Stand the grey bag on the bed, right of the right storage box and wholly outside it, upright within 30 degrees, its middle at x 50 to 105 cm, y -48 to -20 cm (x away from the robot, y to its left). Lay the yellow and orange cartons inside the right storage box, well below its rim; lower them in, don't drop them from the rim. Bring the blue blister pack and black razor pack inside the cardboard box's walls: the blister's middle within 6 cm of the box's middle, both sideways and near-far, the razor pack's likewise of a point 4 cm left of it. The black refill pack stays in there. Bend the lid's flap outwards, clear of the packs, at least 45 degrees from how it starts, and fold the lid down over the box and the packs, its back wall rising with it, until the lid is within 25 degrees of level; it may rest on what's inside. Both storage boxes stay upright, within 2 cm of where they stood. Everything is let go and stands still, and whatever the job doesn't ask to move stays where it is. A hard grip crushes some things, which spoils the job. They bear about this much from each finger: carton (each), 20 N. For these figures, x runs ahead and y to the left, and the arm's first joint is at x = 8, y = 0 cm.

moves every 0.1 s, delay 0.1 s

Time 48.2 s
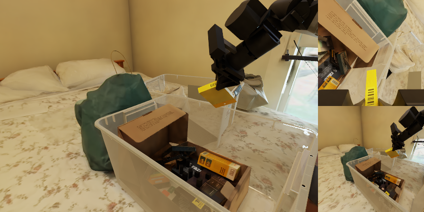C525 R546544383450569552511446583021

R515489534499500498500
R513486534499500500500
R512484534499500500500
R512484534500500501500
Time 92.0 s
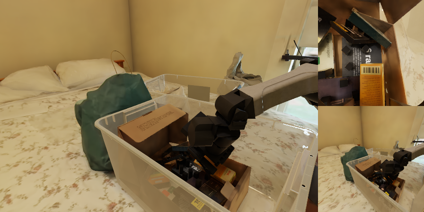C525 R544608359488586549572474564064

R509508505500500498495
R510508505500500497492
R511507505500500496492
R511507504500500496495
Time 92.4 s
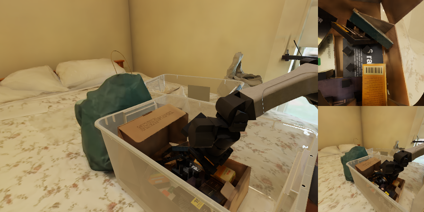C525 R544609359487586549572474564052

R508506502498500497492
R508506502498500498492
R506504500498500499492
R505503499498500498492
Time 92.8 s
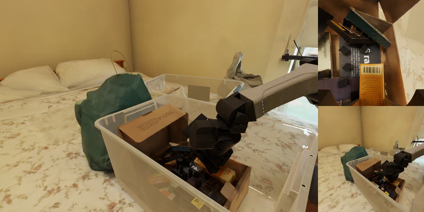C525 R545610360488585551572473564043

R505503500498500498495
R504502500498500498492
R505503500498500498495
R504502499499500498495
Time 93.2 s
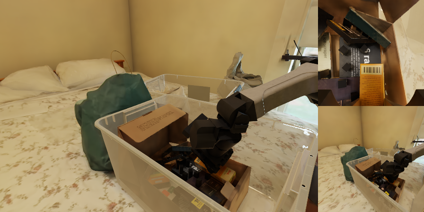C525 R545610360487586550572473564042

R504502499499500498506
R502502499
R502502499
R502502499
R502499499
R502496498
R502489498499499500500
R502482497
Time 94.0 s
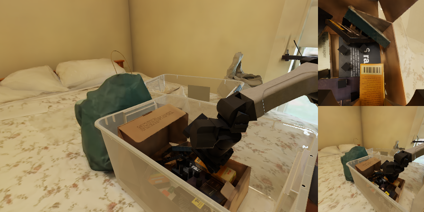C525 R546610360488586550572473564042

R501473495497499505500
R499464495495499510500
R496454495495499515500
R493447496494499517500
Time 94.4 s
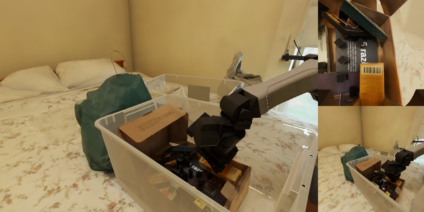C525 R549609359490588547571473565042

R493456496496499514500
R493469497498499510500
R493481499500499507500
R493485501501500505500
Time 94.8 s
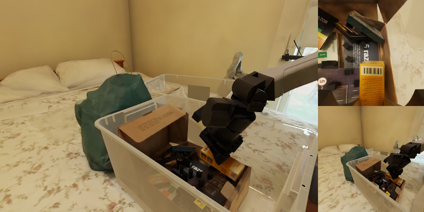C525 R549599358481589541573485566042

R493485501502500505500
R493485501502500505500
R493485501501500505500
R494487502501500505500
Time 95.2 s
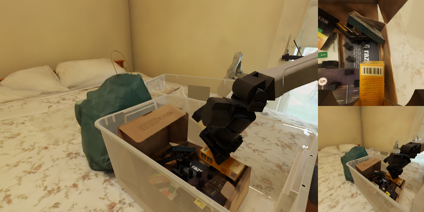C525 R549598358480589541573486567042

R494490502502500504500
R495494502
R496498502
R496499502
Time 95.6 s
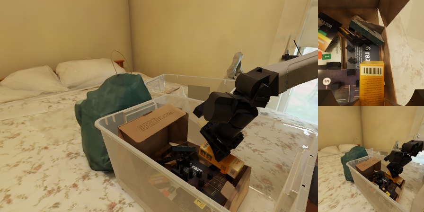C525 R549596358478589541574488567042

R497499502
R498500501
hold
hold
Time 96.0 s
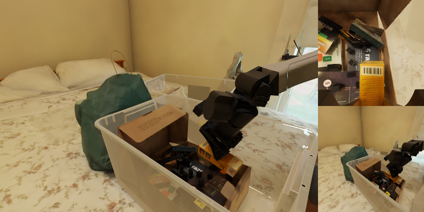C525 R548595358477588542574488566042

hold
R500502499
R500502499
R502479503499500502500
R504457507499500504500
R505437510498499507500
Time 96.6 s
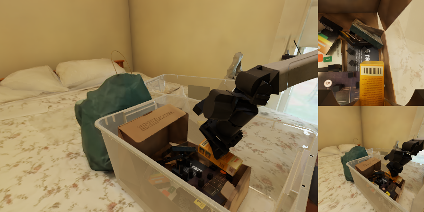C525 R548593359477588542574488566042

R503424511497499511500
R503421516497499513500
R506427517497499511500
R509440524497498508500
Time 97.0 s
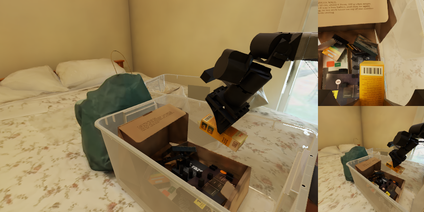C525 R548569362467585542574496567042

R510451531497498506500
R510465535498498504500
R511475536499497502500
R511484534499496500500
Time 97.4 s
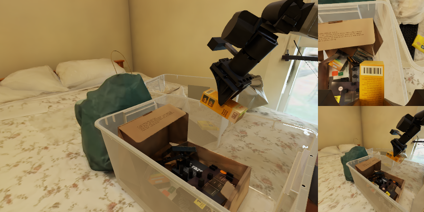C525 R550553374461582542575502566042

R511488535499496499500
R512490536499496500500
R511491536499496500500
R510492536499496501500
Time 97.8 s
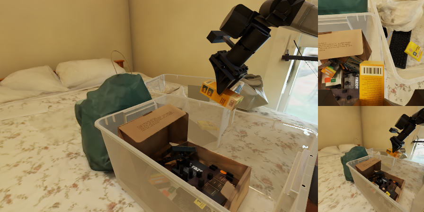C525 R552550387461582542575502566042

R510493536499496501500
R508493536499495501500
R508494536499495501500
R505496536500495502500
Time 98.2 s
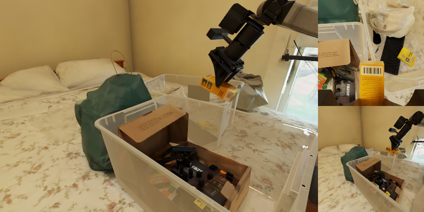C525 R555548401460581543574502567042

R503503536499495501500
R502508536499495500500
R500511537500495500500
R497516538500496500500
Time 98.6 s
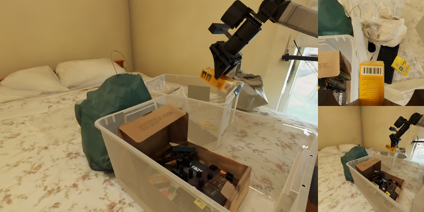C525 R557545415456578545574503567042

R497521538499496499500
R498524538499496498500
R497526538499495498500
R497527537499495499500
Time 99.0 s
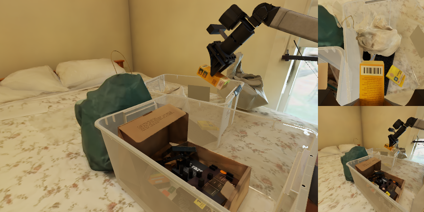C525 R557547429454574548573502568042

R497527536499496499500
R498533534498496499500
R498541532498496498500
R499551527494496495500
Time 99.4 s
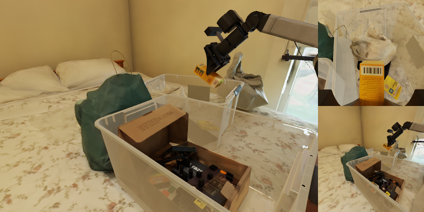C525 R556549442450569552573502569042

R501560521490496490500
R499565515488496489500
R497562511489497490500
R498554506490498493500
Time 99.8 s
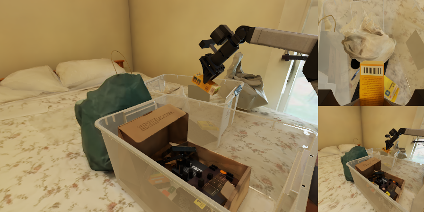C525 R557564450455576547572500570042

R499549504491498494500
R500550504491499494500
R501557504490499493500
R501564503489499491500
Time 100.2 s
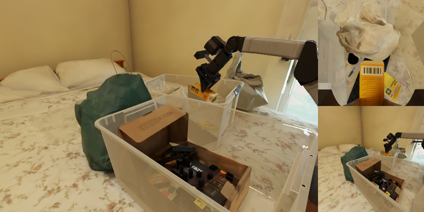C525 R556574452459581542571499570042

R502565502489499491500
R502563502489499492500
R502558502490499493500
R502554503492500494500
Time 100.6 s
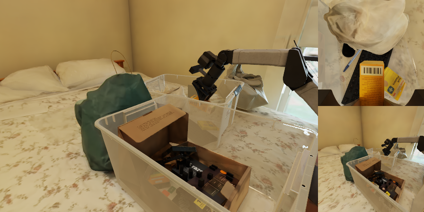C525 R556591453466587535571499571042

R501553503493500495500
R500552502493500496500
R502552501494500497500
R503543500494500497500
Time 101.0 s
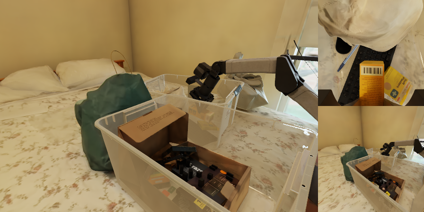C525 R555604454470590532571498571041

R507540497494500496500
R508542495493500496500
R508544495493500496500
R511545493492500495500
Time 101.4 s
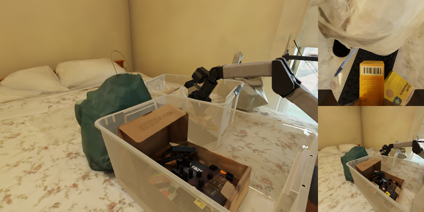C525 R554609455469589533571498571041

R512543492491500494500
R512540492492500495500
R510537493493500496500
R509533493493500497500
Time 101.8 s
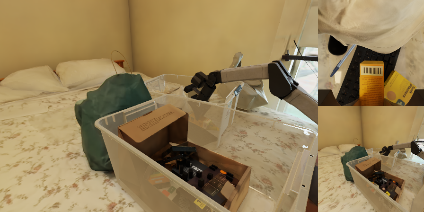C525 R554615456471590532571498571041

R510534492493500496500
R511538491493500496500
R511536491493500496500
R512533490492500495500
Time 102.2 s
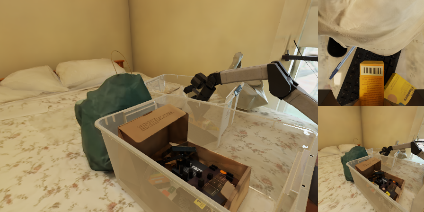C525 R553617456470590532571498571041

R512529491493500495500
R511527491493500496500
R510525492493500497500
R510524492493500497500
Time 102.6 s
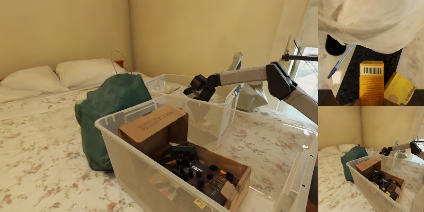C525 R554619456471590531571498571041

R510523492494500497500
R508518493495500497500
R506512495497500498500
R505510496498500498500
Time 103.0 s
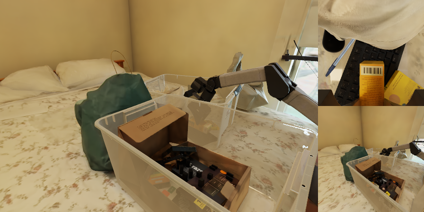C525 R555622455471591529571500571041

R505509496498500498500
R504508497498500498500
R504507497
R504507497498500498522
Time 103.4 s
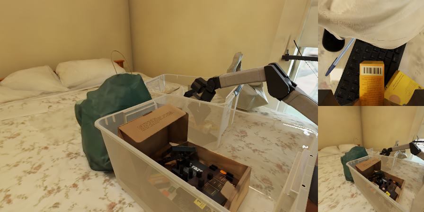C525 R555622455471592528570500571041

R504507497498500498522
R502505498499500499512
R498496502
R495488505503500502500
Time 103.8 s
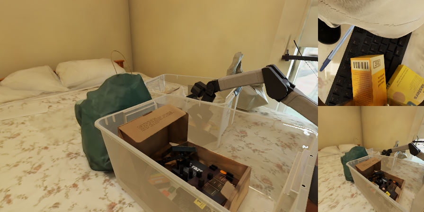C525 R558627452475594524570501571063

R495488505503500502500
R495488505503500502500
R496477503503500502500
R497466502503500502500
R498443501504500503500
R494420504506500505500
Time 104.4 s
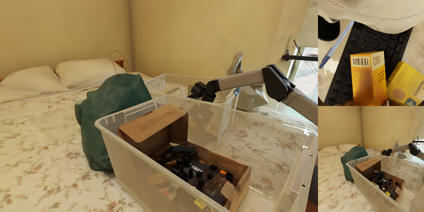C525 R559627451477595522570501571062

R488424509508500508500
R485417511512500513500
R490417504513500513500
R494414498512500513500
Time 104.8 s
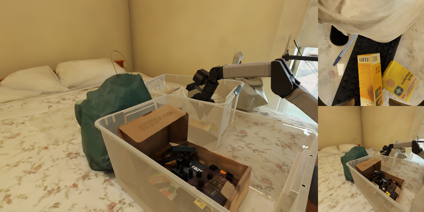C525 R558608452473593526570501571062

R497413495512500513500
R498416492511501512500
R498420489511501512500
R497430477509499510500
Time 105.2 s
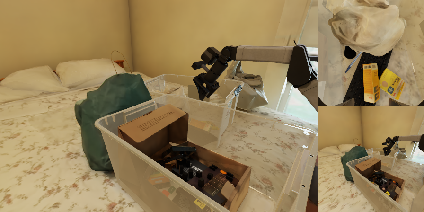C525 R557582453460584537570501571062

R495436465507498508500
R495451456505497505500
R496465453502497502500
R498478453500497500500
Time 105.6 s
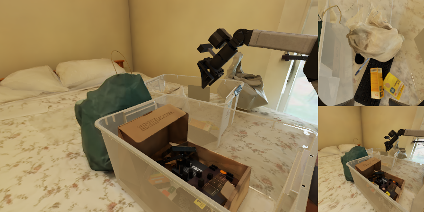C525 R555564444452577542567502574062

R499484455500498499500
R500485455500498499500
R500482454501498500500
R500480454501498500500
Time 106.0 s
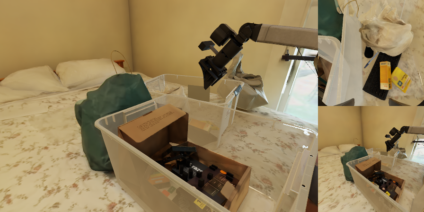C525 R554561430452579538563501578062

R501481454501498500500
R499484454501498500500
R499487454501498500500
R499490454500498500500
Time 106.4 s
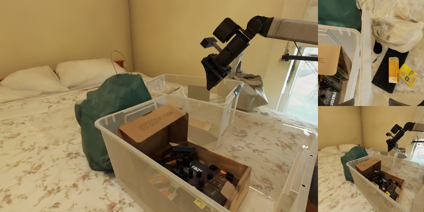C525 R552557415450579536559500581062

R499491454500498501500
R498493455501499501500
R497494455501499501500
R496495456501499502505
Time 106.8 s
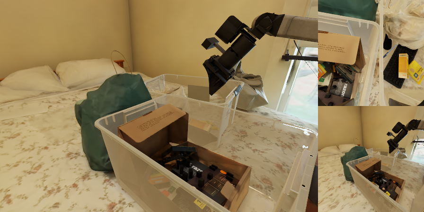C525 R550556403450580533555500584062

R496497457501499502505
R495498458501499502500
R494498458501499502500
R494498458501499503500
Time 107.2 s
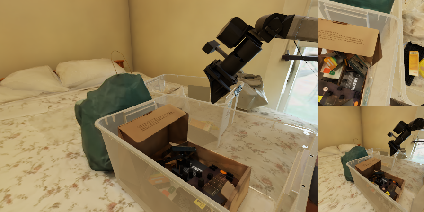C525 R547558386449580531550499587068

R493499459500499503500
R494501459500499502500
R493502459500499502500
R492508460501499502506
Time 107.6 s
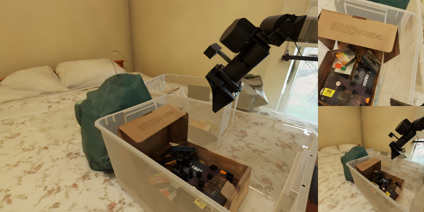C525 R545559373446580528546499589068

R490514461501499501506
R492525465500499499500
R491533468500499498500
R493542473500500496500
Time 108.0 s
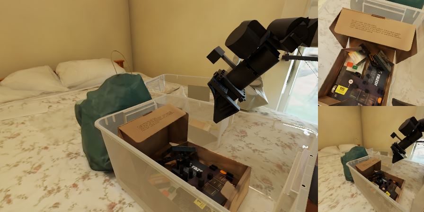C525 R541560361442577526542501591075

R494546475500500495500
R496544480500500495500
R497539484500500496500
R498533487
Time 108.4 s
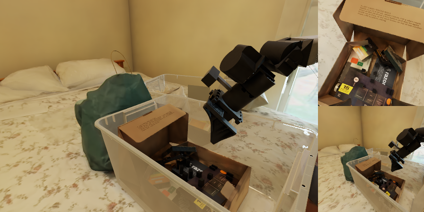C525 R538574353444579524540500592074

R500523491
R500521491
R500520492
R500521491501500498500
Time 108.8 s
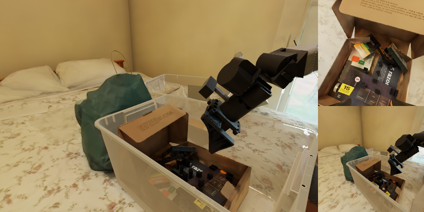C525 R537579351444579524539501592074

R501521491501500497500
R501520492501500497500
R501518492
R501518493
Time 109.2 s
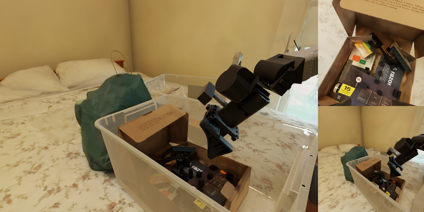C525 R537582350444580523539500592074

R501518492500500497500
R502516493
R503513494
R503510494
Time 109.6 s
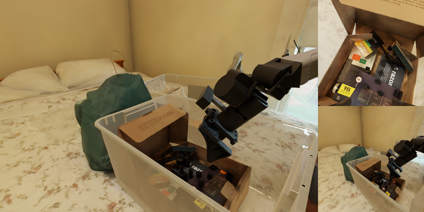C525 R536585350445580523539500592074

R502509494
R502509494
R502509494
R502508495
R502506497
